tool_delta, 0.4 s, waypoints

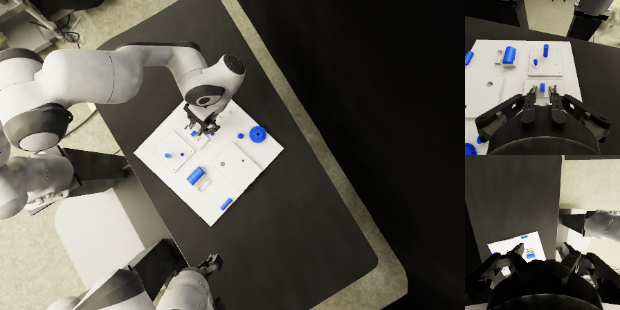R -91 862 -251, 1 100 2, -85 1 -53, 85. L -123 1119 150, -40 82 -41, -73 -1 68, 27. Camera 1176, 0 100 5, 100 0 0

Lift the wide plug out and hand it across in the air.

L489500515500500501500
